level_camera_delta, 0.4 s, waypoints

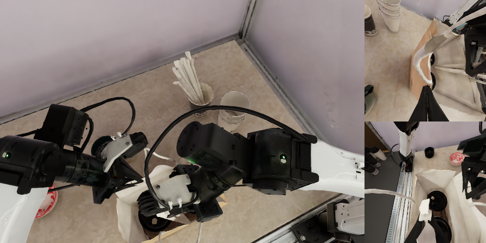R -23 484 38, -64 65 -40, -41 15 90, 5. L -97 515 107, 73 68 -3, 37 -43 -82, 2. Camera 762, 0 90 44, 100 0 0

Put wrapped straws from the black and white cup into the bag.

R488554498504501493498 L500500500500500500498
